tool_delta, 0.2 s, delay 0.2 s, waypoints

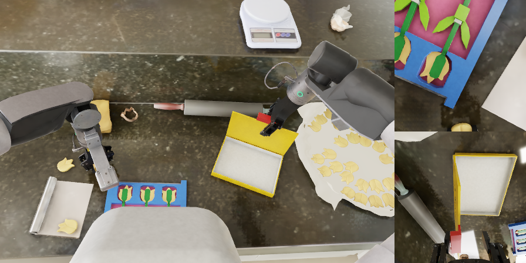R 247 671 501, -25 96 12, -34 3 -94, 51. L -202 833 439, 0 100 0, -89 0 -47, 32. Camera 846, 7 82 57, 100 -9 0

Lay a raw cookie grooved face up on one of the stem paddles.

R502536501498502501499 L500499500499500499498
